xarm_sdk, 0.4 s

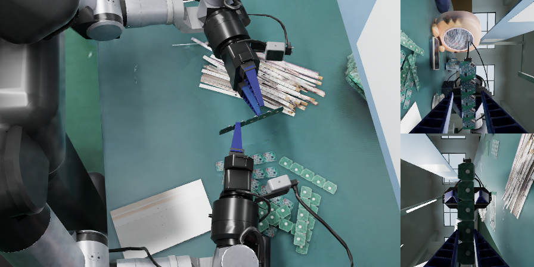R 372 -23 193, 26 97 0, 1 0 -100, 23. L 425 23 192, 27 -96 0, 0 0 100, 43. Camera 238 -471 1138, 5 43 -90, 99 -12 0
right.set_servo_cartesian([371.8, -22.6, 192.6, -89.8, -0.3, -14.9])
right.set_gripper_position(189)
left.set_servo_cartesian([424.9, 22.6, 191.7, 90.1, 0.0, 15.6])
left.set_gripper_position(349)

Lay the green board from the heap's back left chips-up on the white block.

right.set_servo_cartesian([371.7, -22.6, 192.6, -89.8, -0.3, -14.9])
right.set_gripper_position(0)
left.set_servo_cartesian([427.3, 7.3, 192.7, 90.0, -0.4, 15.6])
left.set_gripper_position(0)
